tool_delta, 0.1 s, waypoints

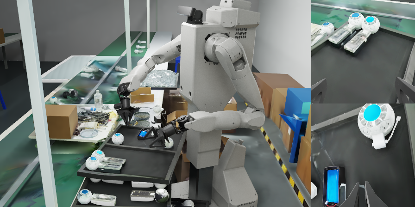R -166 758 1730, 12 77 -62, -89 36 28, 8. L -36 744 1472, -88 36 -31, -32 1 95, 89. Camera 907, 0 34 94, 100 0 0

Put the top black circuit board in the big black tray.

R509511527498502500492
